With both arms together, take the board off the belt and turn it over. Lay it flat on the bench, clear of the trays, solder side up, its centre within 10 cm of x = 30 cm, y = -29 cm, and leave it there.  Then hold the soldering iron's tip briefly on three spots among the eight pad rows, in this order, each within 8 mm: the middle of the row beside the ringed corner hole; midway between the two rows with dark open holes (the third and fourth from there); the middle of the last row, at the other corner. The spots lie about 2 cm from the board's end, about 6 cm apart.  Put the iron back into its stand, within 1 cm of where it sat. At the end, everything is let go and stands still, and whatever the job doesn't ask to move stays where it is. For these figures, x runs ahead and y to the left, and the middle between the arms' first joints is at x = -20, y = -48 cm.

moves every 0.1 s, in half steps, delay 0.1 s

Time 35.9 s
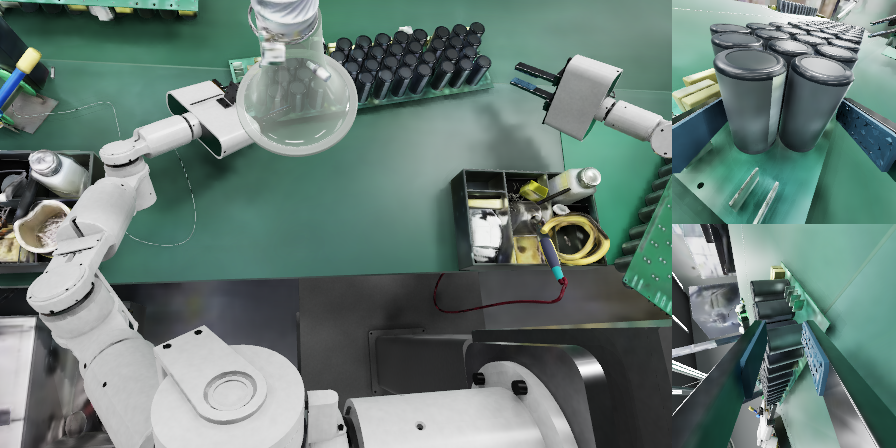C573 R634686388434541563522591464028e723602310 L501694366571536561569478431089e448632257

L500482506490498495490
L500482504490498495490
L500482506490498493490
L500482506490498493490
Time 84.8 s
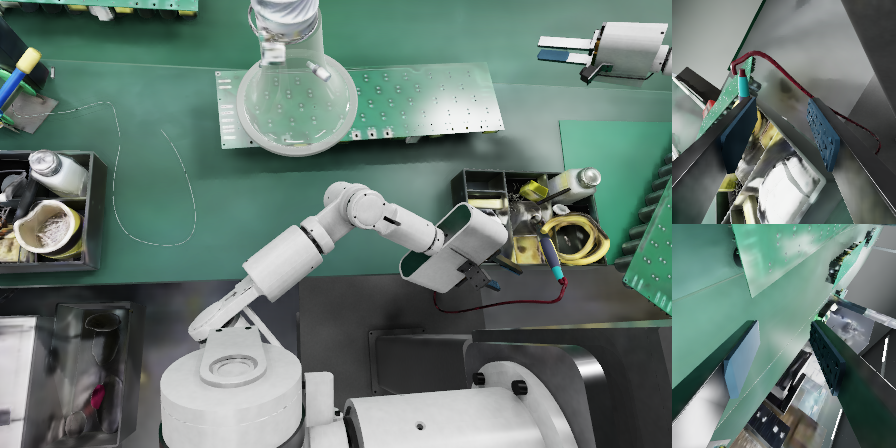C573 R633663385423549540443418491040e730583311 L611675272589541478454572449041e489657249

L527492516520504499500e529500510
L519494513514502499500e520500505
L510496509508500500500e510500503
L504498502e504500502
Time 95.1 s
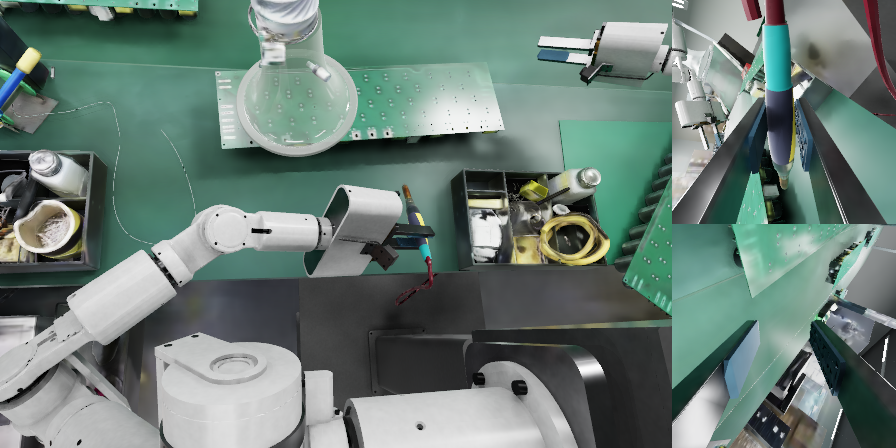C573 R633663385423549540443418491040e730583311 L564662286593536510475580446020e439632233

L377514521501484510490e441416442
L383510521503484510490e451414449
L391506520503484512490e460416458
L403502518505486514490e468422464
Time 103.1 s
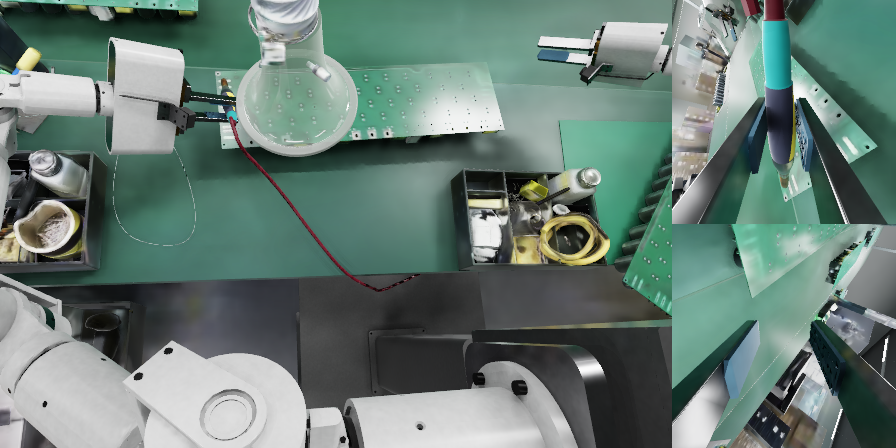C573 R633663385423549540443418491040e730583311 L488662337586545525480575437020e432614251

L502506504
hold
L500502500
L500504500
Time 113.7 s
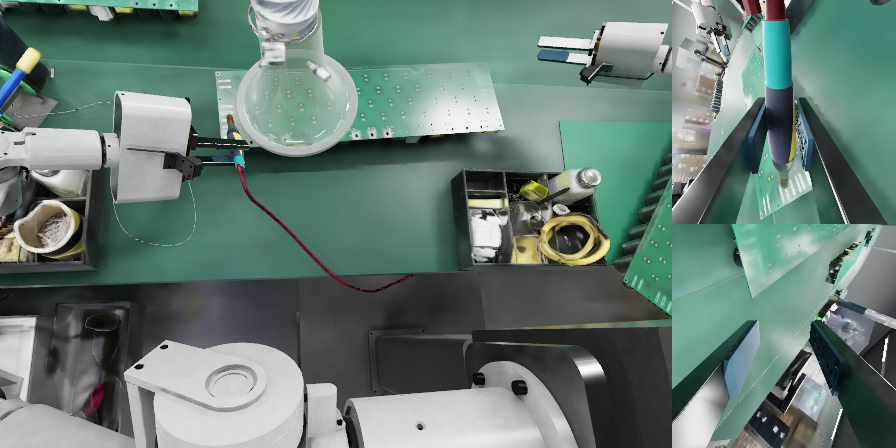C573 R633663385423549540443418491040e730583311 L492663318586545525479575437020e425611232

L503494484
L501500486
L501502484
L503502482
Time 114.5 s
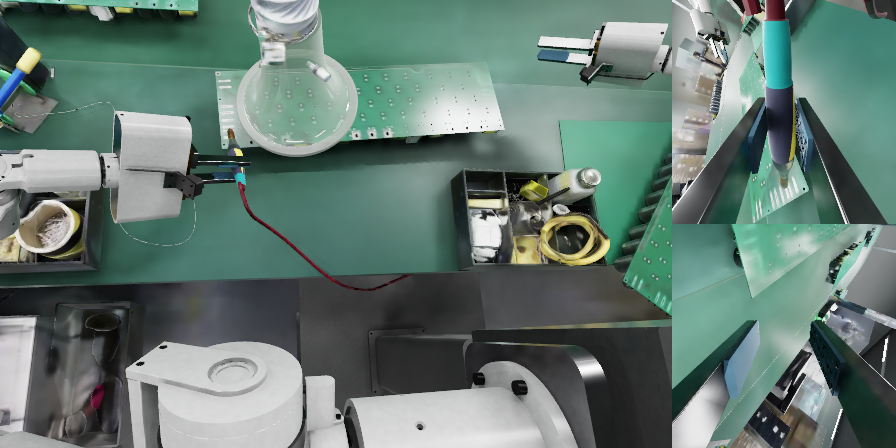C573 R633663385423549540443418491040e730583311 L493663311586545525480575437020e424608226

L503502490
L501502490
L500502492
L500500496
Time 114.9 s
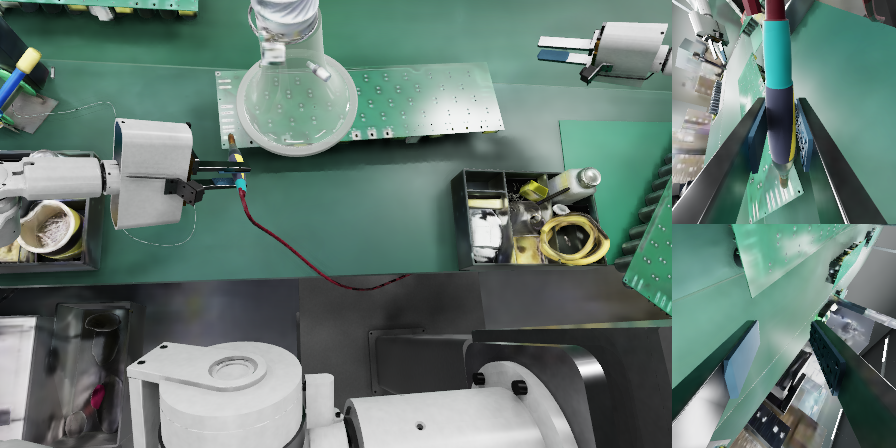C573 R633663385423549540443418491040e730583311 L493664309586545525480575437020e423607224

L500500496
L502502496
L502504496
L500504496
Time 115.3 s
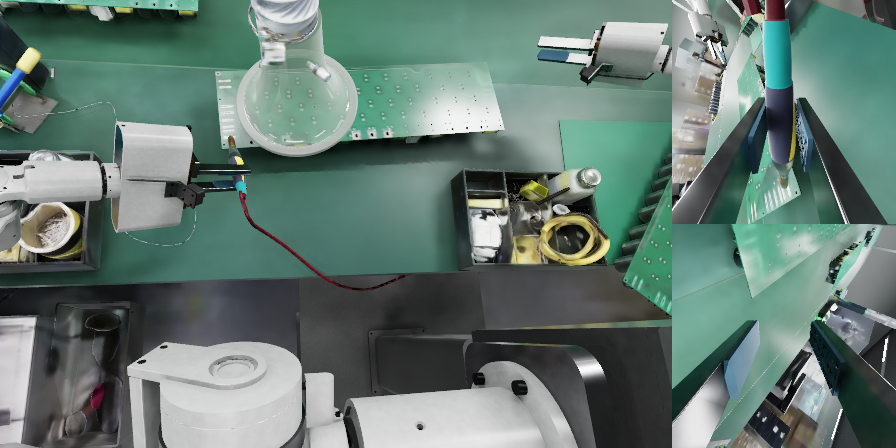C573 R633663385423549540443418491040e730583311 L493664308586545525480575437020e423607223

L500502498
L500502498
L502502496
L502504496
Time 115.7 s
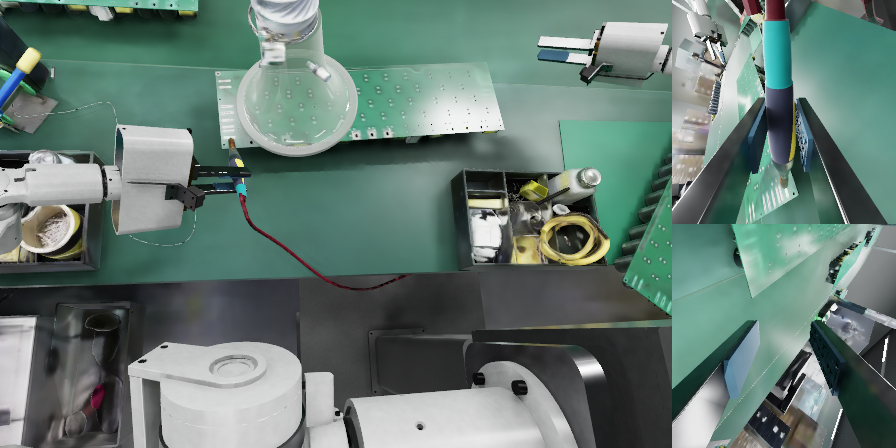C573 R633663385423549540443418491040e730583311 L493665307586545525480575437020e423607223

hold
L500502500
L500504500
hold
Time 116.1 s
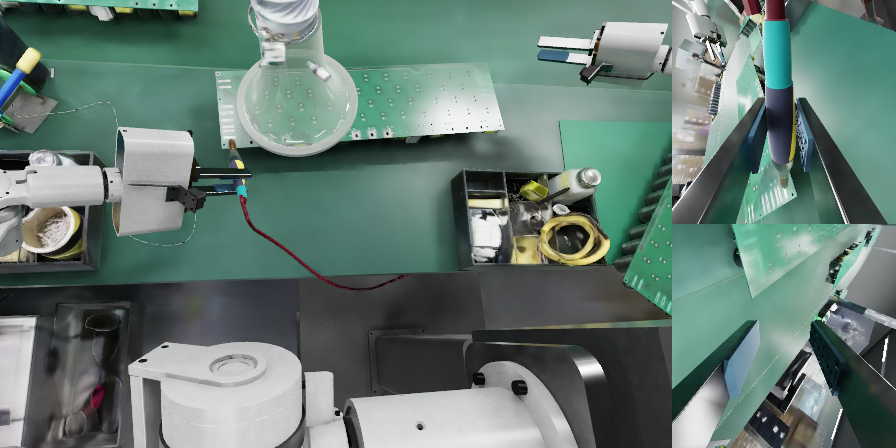C573 R633663385423549540443418491040e730583311 L493666307586545525479575437020e423607223

L500502500
L500504500
hold
hold
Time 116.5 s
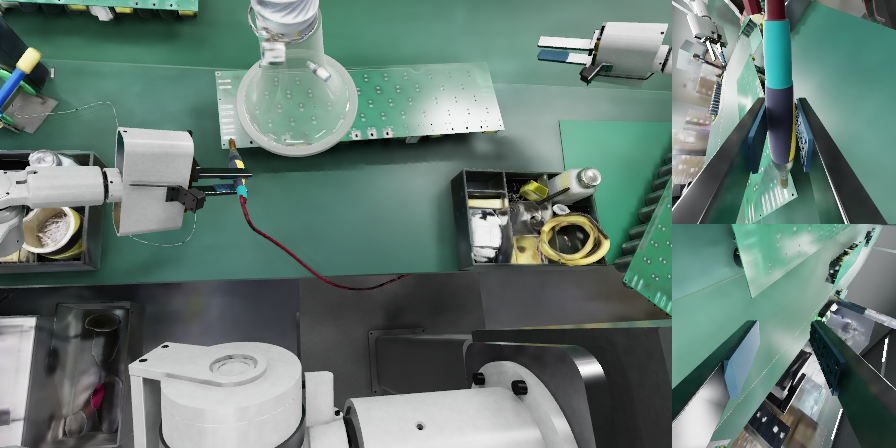C573 R633663385423549540443418491040e730583311 L493666307586544525479575438020e423607223

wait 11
L500492496
L500484492
L503476476
L508470460
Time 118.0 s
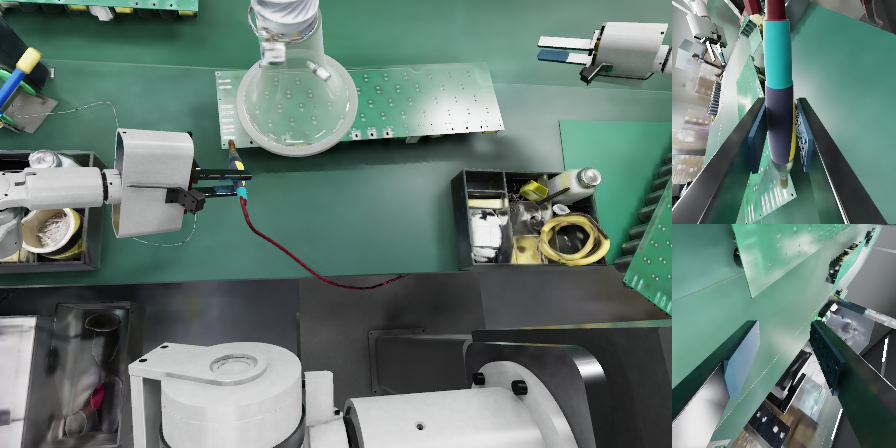C573 R633663385423549540443418491040e730583311 L493664305586544525479575437020e423606221

L508482470
L503496484
L503496490
L502496492
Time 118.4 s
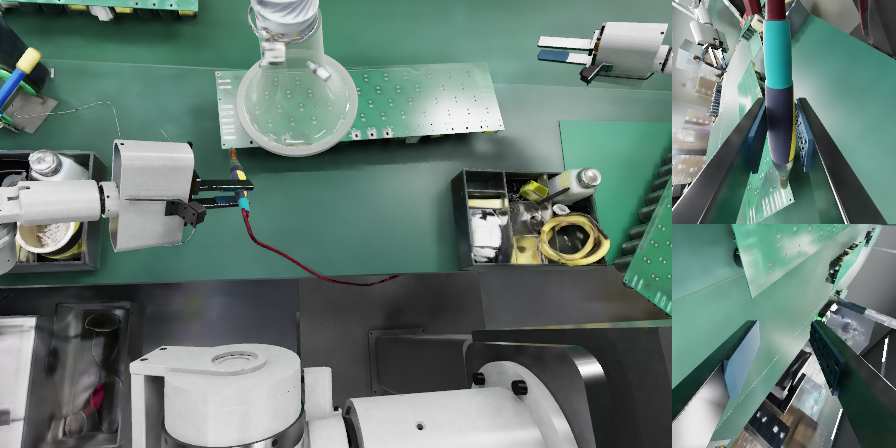C573 R633663385423549540443418491040e730583311 L495661300586545525480575437020e421600217

L502498494
L502498494
L502498492
L502498494
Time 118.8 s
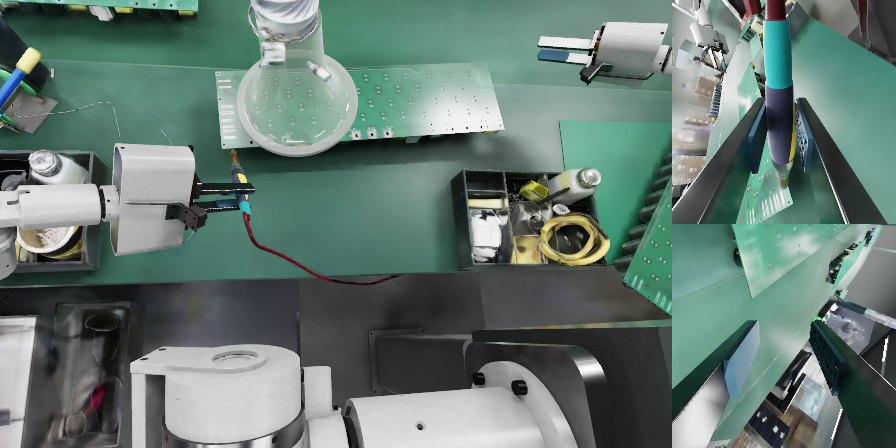C573 R633663385423549540443418491040e730583311 L495661299586544525480575437020e421599216

L502498496
L502498496
L502498494
L502498494
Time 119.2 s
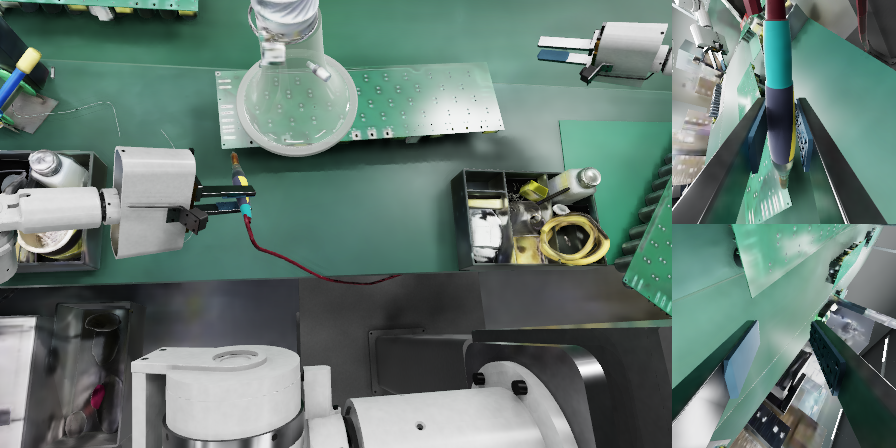C573 R633663385423549540443418491040e730583311 L496660298586544525480575437020e421598215

L502498496
L502498496
L502498496
L502498496
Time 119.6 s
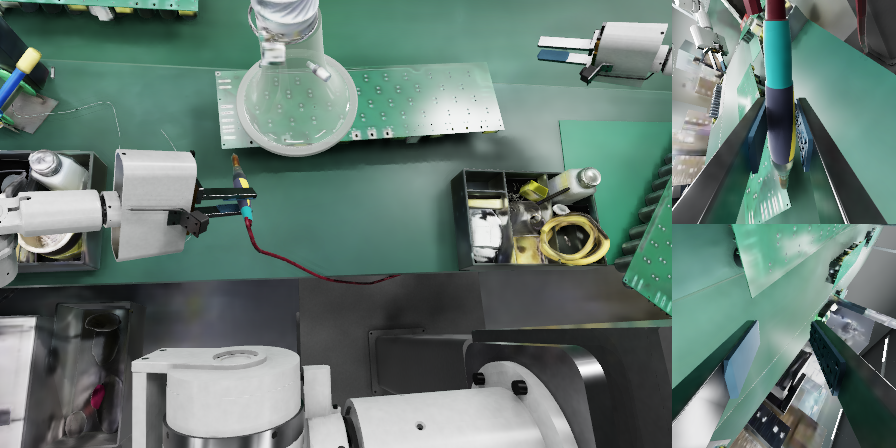C573 R633663385423549540443418491040e730583311 L496660297586544525480575437020e421597214

L502498494
L502498494
hold
hold
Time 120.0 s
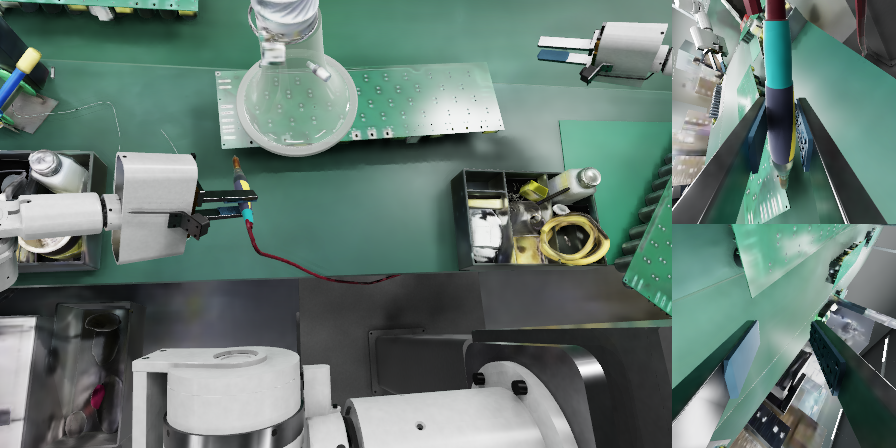C573 R633663385423549540443418491040e730583311 L496660296586544525480575437020e421596214

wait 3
L506502496498500498490e500504500
L527510490496504498490e504518504
L553518479492508496490e508536508
L576524470488512493490e513554515
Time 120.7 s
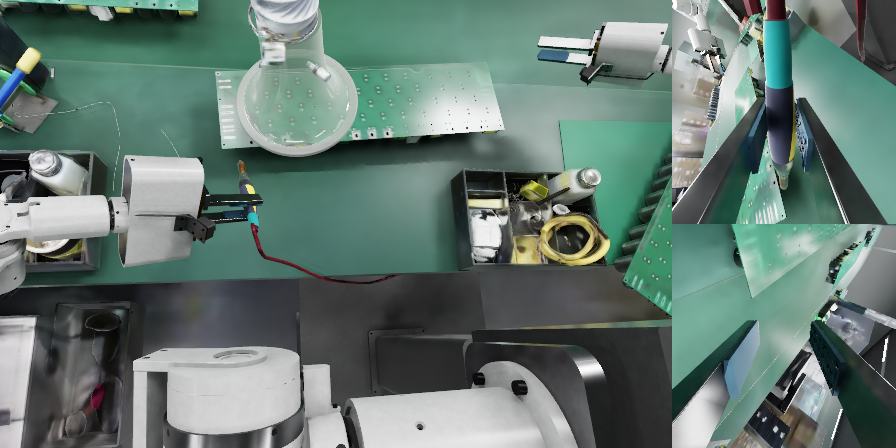C573 R633663385423549540443418491040e730583311 L500662294587544522479573435020e421599214

L596526462488516493490e521568519
L613526457488518493490e527578524
L623524453488520493490e536584530
L633518454492522494490e546590535
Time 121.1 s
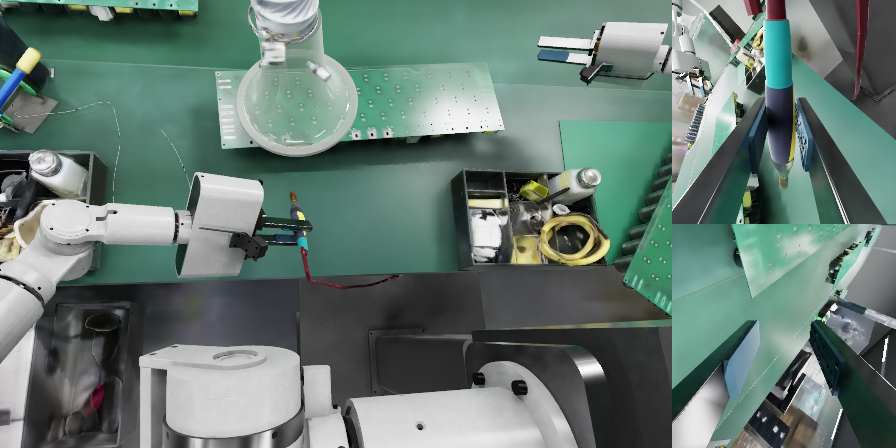C573 R633663385423549540443418491040e730583311 L522667285591541507475568431020e426614219

L639512456496520496490e556592539
L641502460498518498490e566590542
L640492466502516498490e575586547
L638482476506514496490e581580547
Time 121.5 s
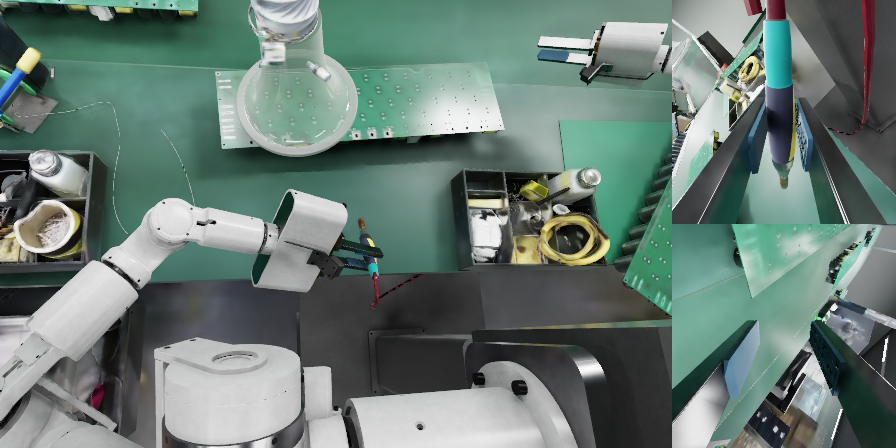C573 R633663385423549540443418491040e730583311 L552669276592539493467566432020e439633227

L631472484508510496490e587570547
L625460491510506497490e587560545
L616452497512502495490e588550543
L606446500512498493490e584540537
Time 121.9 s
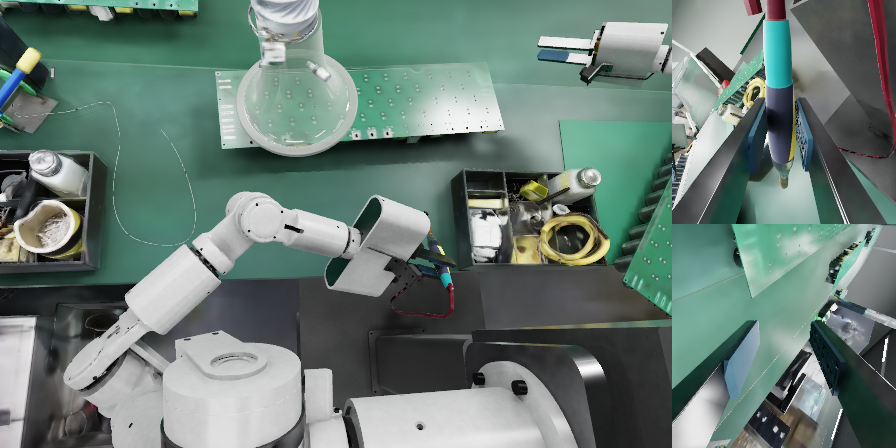C573 R633663385423549540443418491040e730583311 L580663273592537489465570438020e457648237

L594442504510496493490e578532533
L578444507510496493490e570524530
L560450506508496492490e557516523
L542462504506498494490e541510516
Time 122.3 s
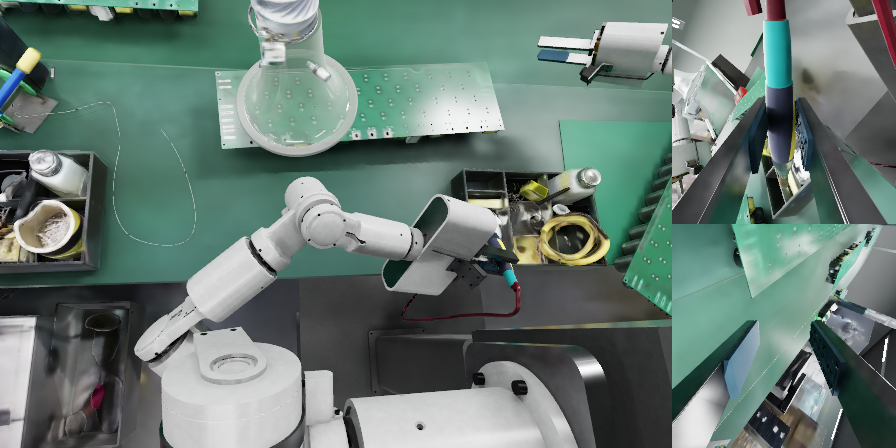C573 R633663385423549540443418491040e730583311 L599651274594533495470576442020e473654243

L524478503e523506509
L510490501e508502502
hold
hold
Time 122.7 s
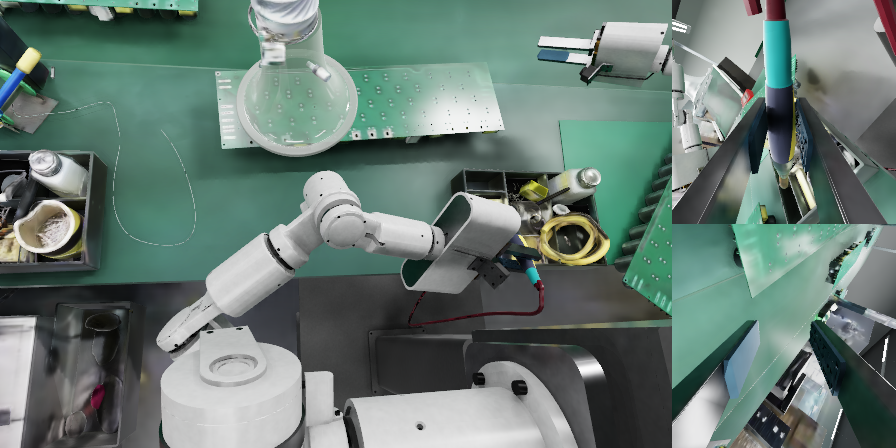C573 R633663385423549540443418491040e730583311 L604647274595531496472578444020e478656246

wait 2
L510506499502502502490
L520514497504504504490
L524514495504504504490
L524512495504506504490
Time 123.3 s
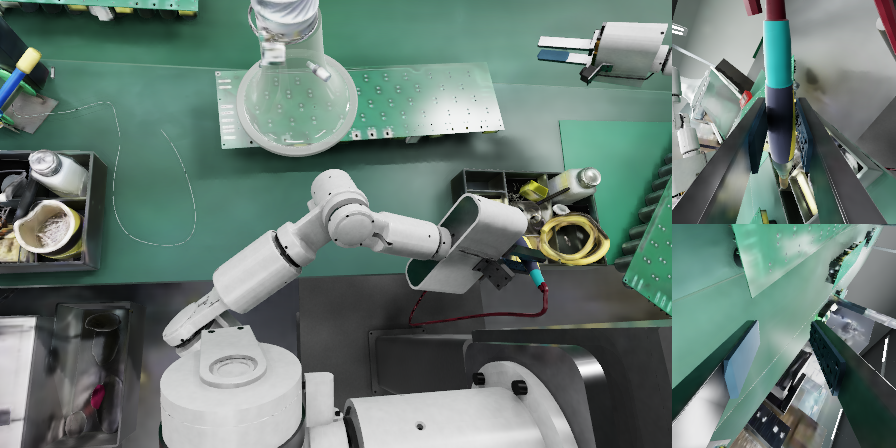C573 R633663385423549540443418491040e730583311 L606648274594533495470578446020e480656248

L514508499
L514508499502504504490
L522514497504506506490
L524514495506506506490e531502510
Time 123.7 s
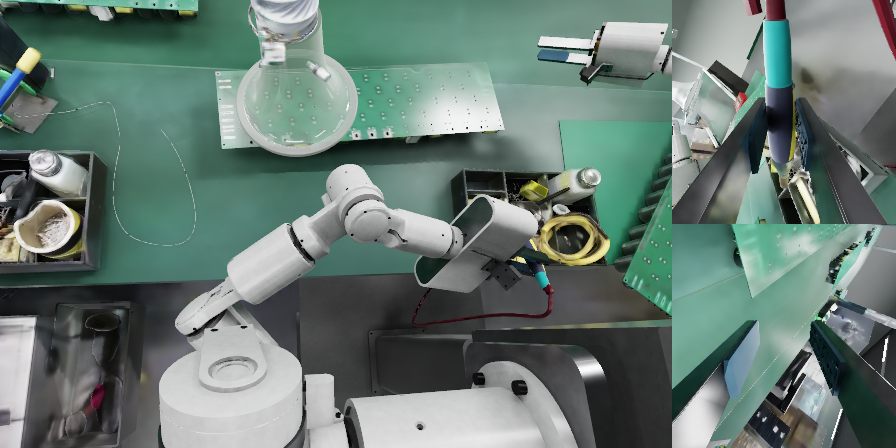C573 R633663385423549540443418491040e730583311 L610651273593536492465578449020e484655251

L522514495504504504490e532504508
L524514497504506504490
L524512497504506506490
L514506499
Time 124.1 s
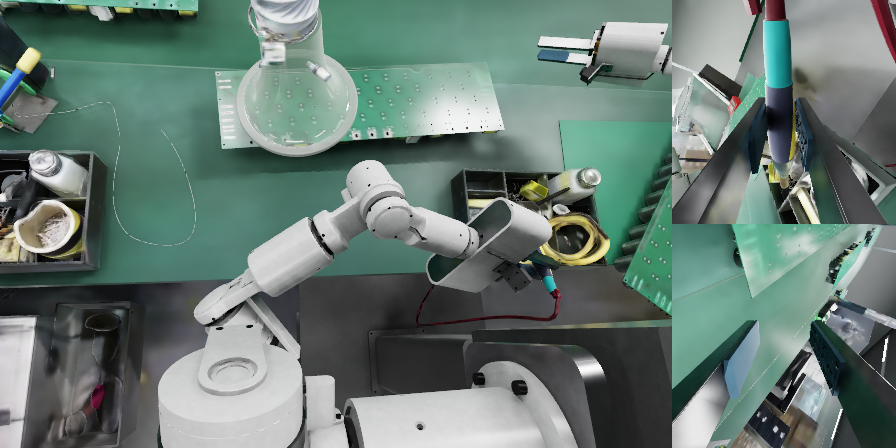C573 R633663385423549540443418491040e730583311 L616654273591540489460578452020e490655255

L514508497504504502490
L520512495504506504490
L522514497504506506490
L524514497504506506490
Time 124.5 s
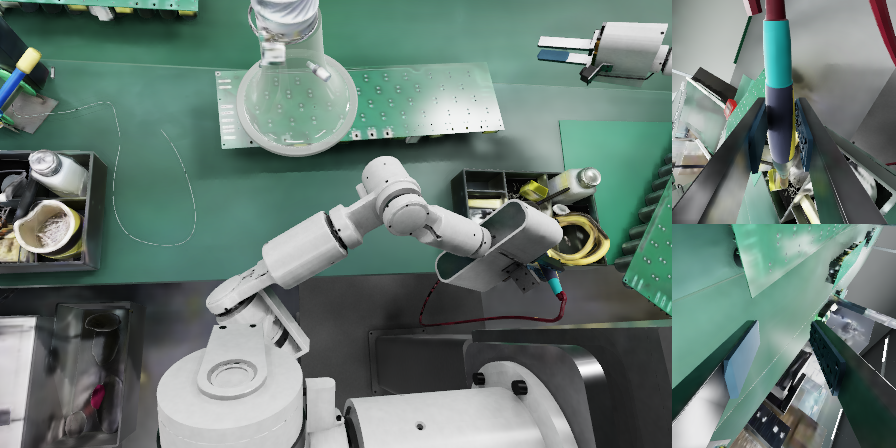C573 R633663385423549540443418491040e730583311 L619656272589543487456578456020e494654258

L524512497504506506490e529496510
L522512497506506504490e529496510
L514508497
L512510495500502504490
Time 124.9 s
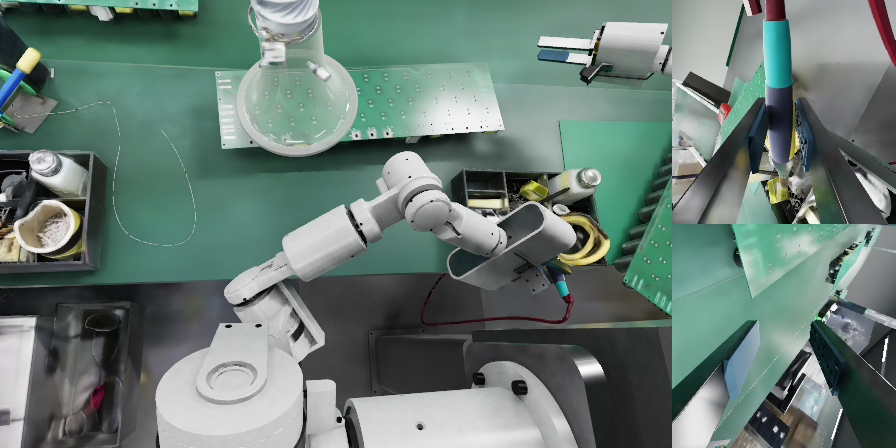C573 R633663385423549540443418491040e730583311 L624659271587547485451577460020e500653261

L514518493500504506490
L517518491500504506490
L517518491500504506490
L519520491502506504490
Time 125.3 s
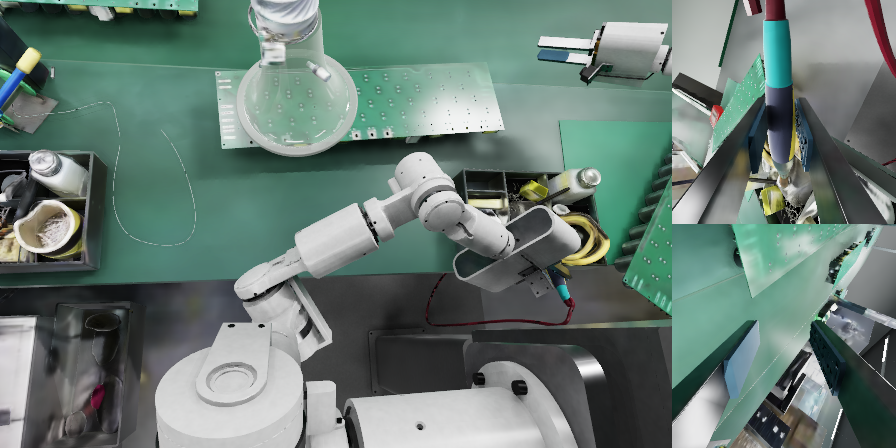C573 R633663385423549540443418491040e730583311 L627663270584551482447575461020e503652262

L517518491502506504490
L510510495e503490518
L510508499e499490516
L514510499
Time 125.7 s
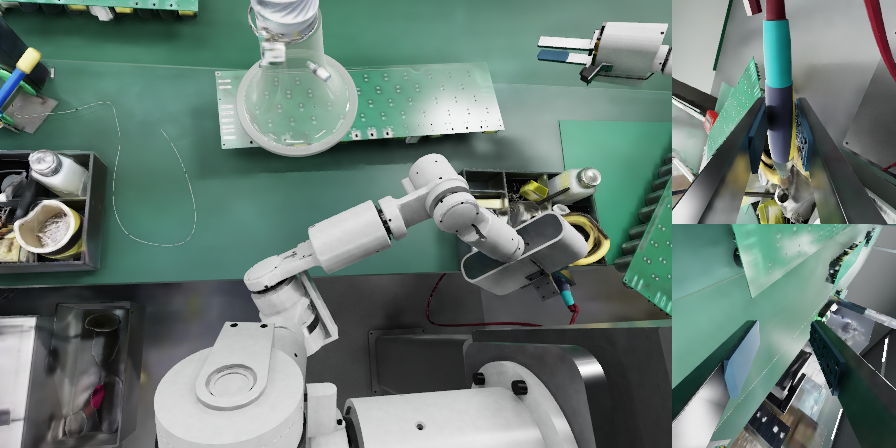C573 R633663385423549540443418491040e730583311 L631666268583552480444574463020e506651264

L514514501
L512512501
L512510499
L510510501500502502490e503492514
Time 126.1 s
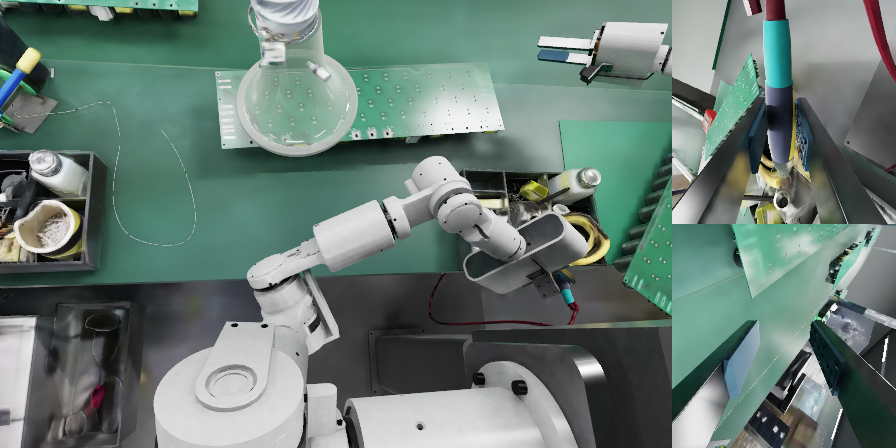C573 R633663385423549540443418491040e730583311 L633668269583553481444574463020e507650265

L508508500e501490516
L508508500
L508508500
L506506500
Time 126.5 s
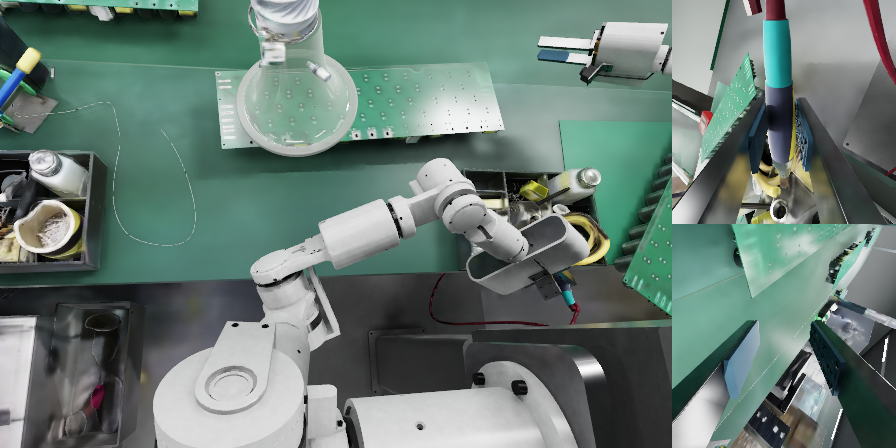C573 R633663385423549540443418491040e730583311 L635671269582554480443573463020e508649267

L506504500
L506504500e499492514
L504504500e495490516
L502502502
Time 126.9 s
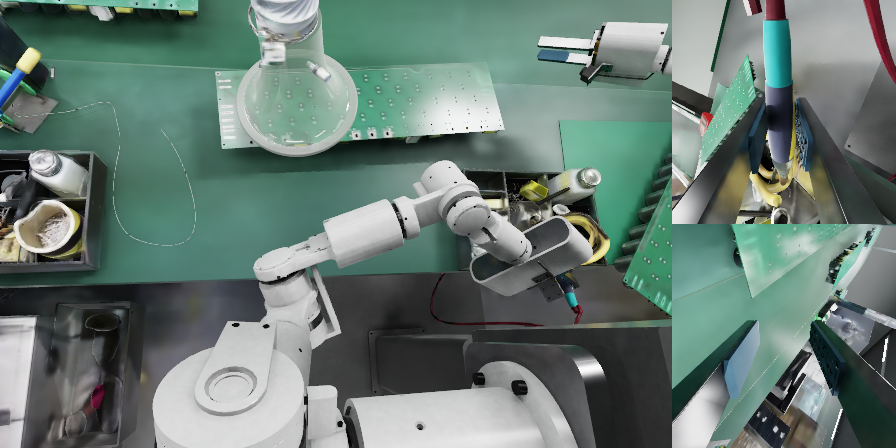C573 R633663385423549540443418491040e730583311 L637671268582553479443574464020e509649267

L502502504
L502502504
L500502504
L500502504
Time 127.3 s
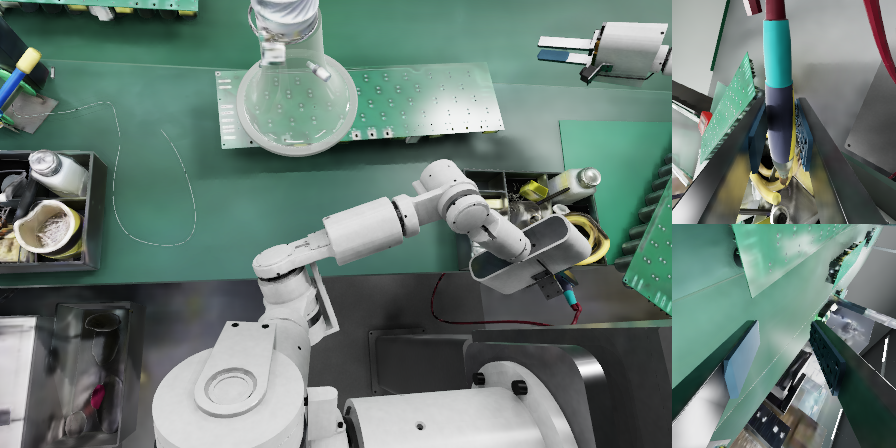C573 R633663385423549540443418491040e730583311 L637672269582553479443573463020e508648268

L502502504e495490514
L502502504e495490516
L500504506
L500502504
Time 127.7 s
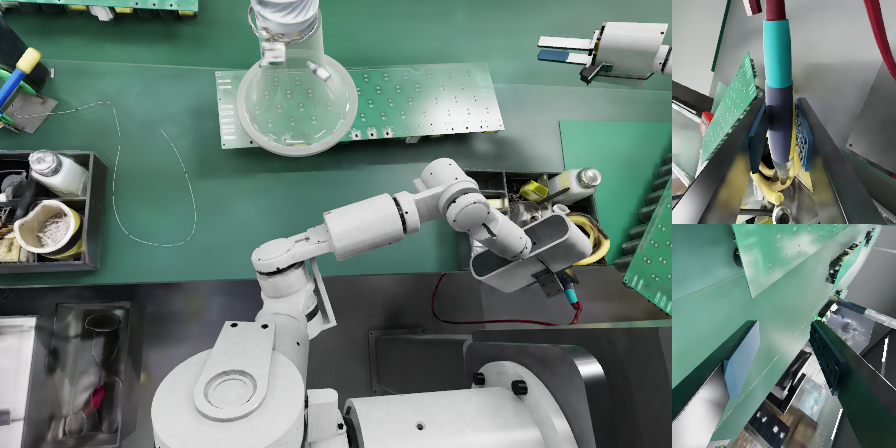C573 R633663385423549540443418491040e730583311 L637672270582553479443574464020e508647270

L500502504
L500502504
L500502504
Le497492512
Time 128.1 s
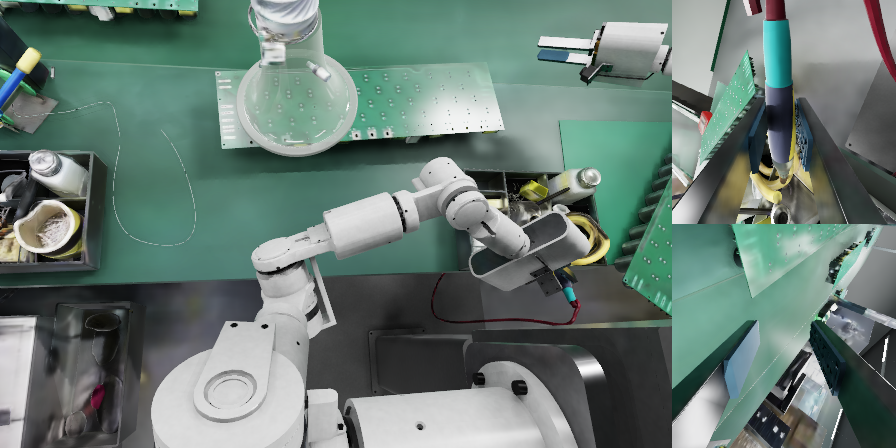C573 R633663385423549540443418491040e730583311 L637673270582553479443574463020e508647271

Le497492512
hold
hold
hold
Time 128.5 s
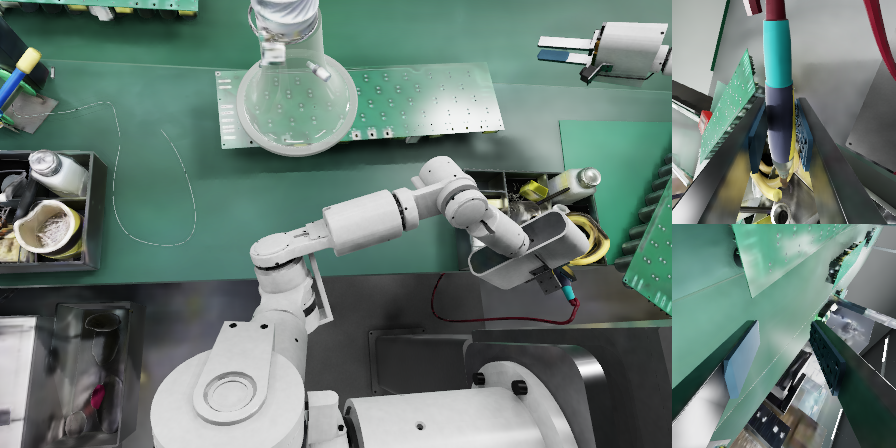C573 R633663385423549540443418491040e730583311 L637673271582553479443574464020e507646272

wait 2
L502502502
L502504504
hold
L500502502
L502502504
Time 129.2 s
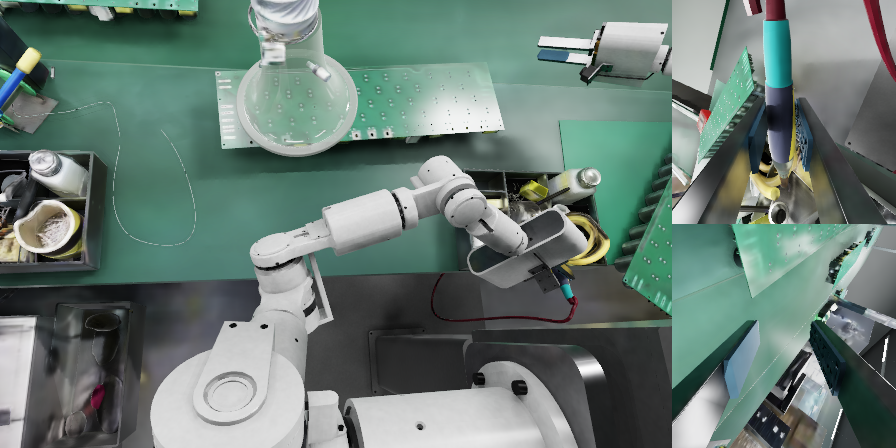C573 R633663385423549540443418491040e730583311 L637674272582554479443573463020e507646272

L502502504e499492512
L500504504e497490512
L500502504
L502502504
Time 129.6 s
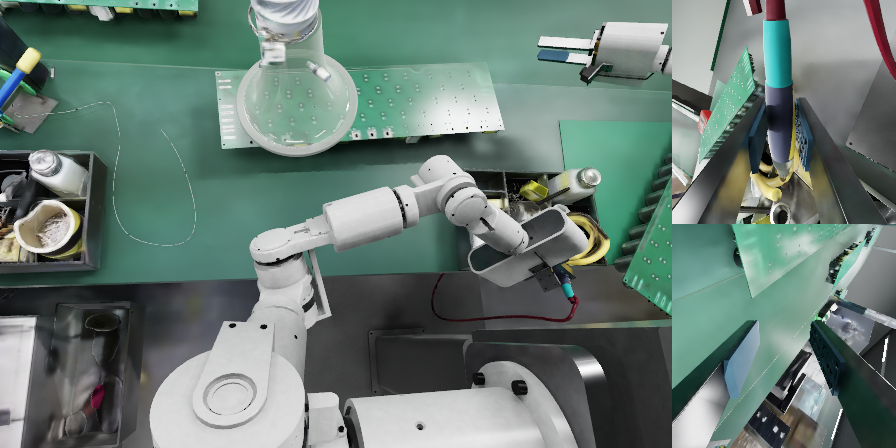C573 R633663385423549540443418491040e730583311 L637674272582553479443574463020e507645273

L502502504
L502502504
L500502504
L500504504
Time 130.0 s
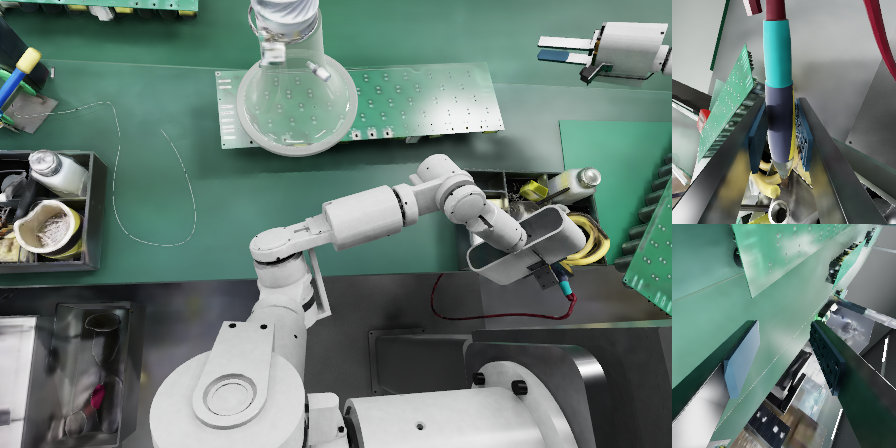C573 R633663385423549540443418491040e730583311 L637675273582554479443573463020e507645273

L502502504
L502502504e497492512
L500502504e497490512
L500502504
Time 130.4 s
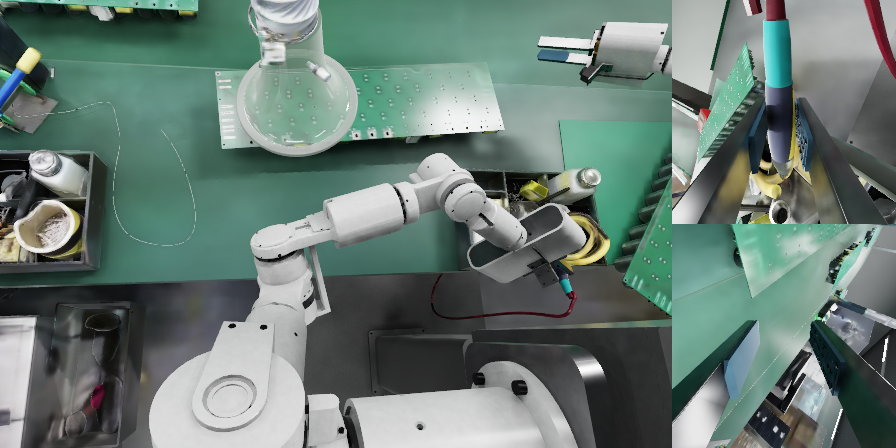C573 R633663385423549540443418491040e730583311 L638675274582553479443573463020e507644274

L502504504
L502504504
hold
L500502502
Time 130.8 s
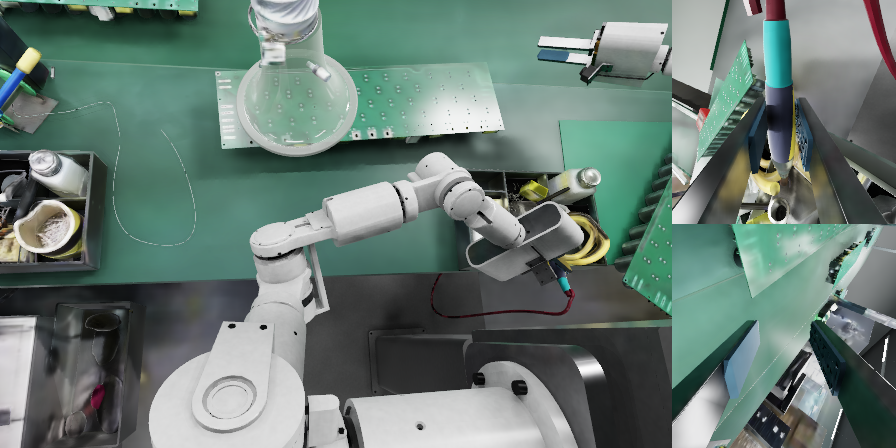C573 R633663385423549540443418491040e730583311 L637676275582554479443573463020e507643275

L500502504
hold
L502502502e499492510
L502502502e499490512
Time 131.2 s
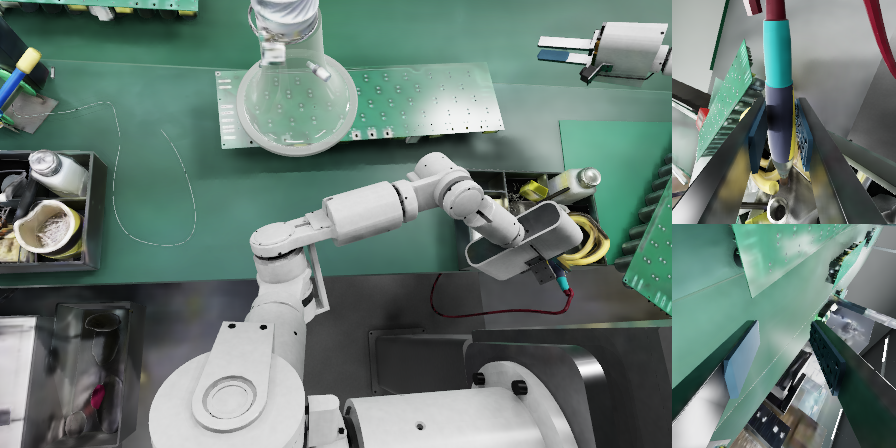C573 R633663385423549540443418491040e730583311 L638676276582553479443573463020e507643275

L500502504
L502502504
L502504504
L500504504
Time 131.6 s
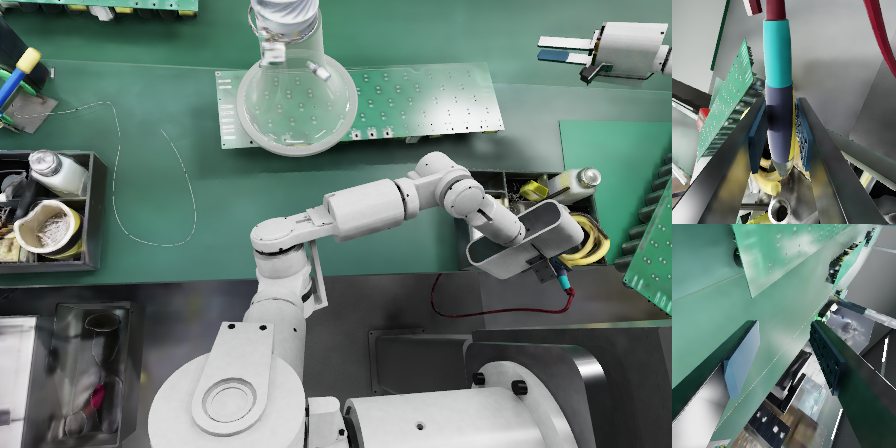C573 R633663385423549540443418491040e730583311 L638677276582553479443573463020e507642276

L500502504
L502502504
L502502504
L502502504
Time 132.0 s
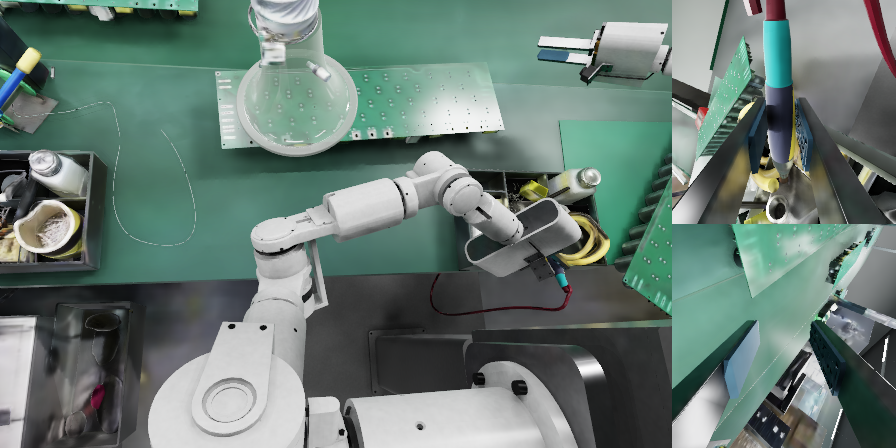C573 R633663385423549540443418491040e730583311 L638678277582554479443573463020e507642276

L500502504
L500502502e497492510
L502504502e499490510
L502504504
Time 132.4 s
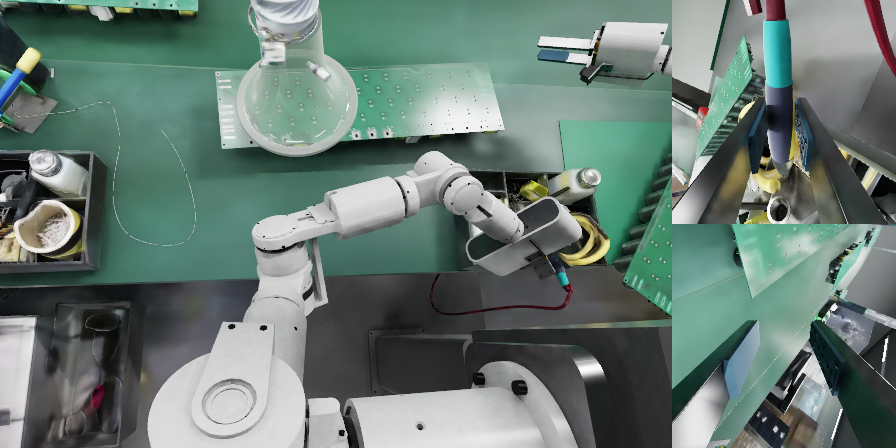C573 R633663385423549540443418491040e730583311 L639678278582553479443573463020e507642277

L502502504
L500502504
L500502504
L502504502
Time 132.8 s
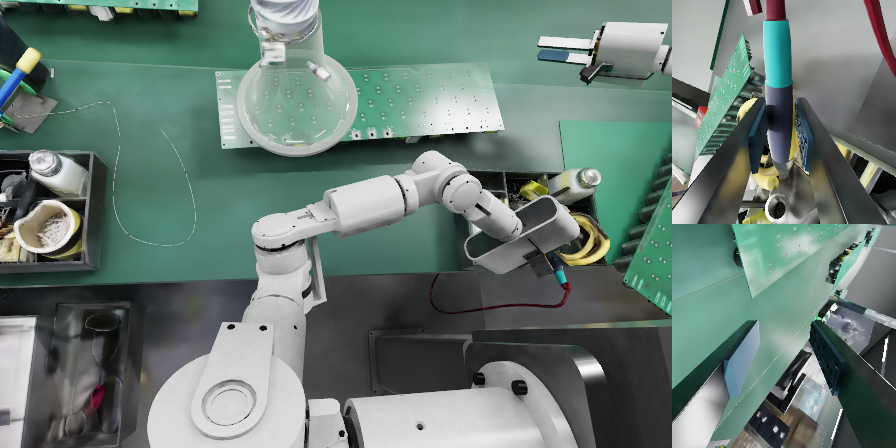C573 R633663385423549540443418491040e730583311 L638679279582553479443573463020e507641277

L502504504
L500502504
L500502502
L502502504
